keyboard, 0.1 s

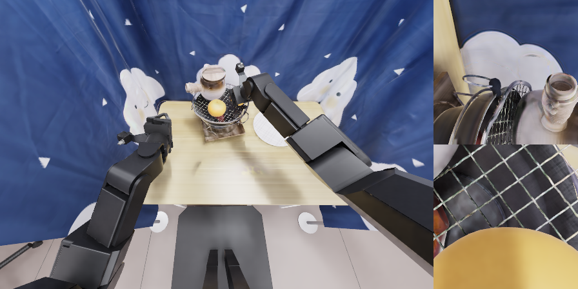R 94 436 466, -22 83 52, 92 0 39, 66. L -176 376 284, -6 35 93, 15 -92 36, 62. Base. Camera 638, 0 88 48, 100 0 0

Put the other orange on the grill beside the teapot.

R> x5
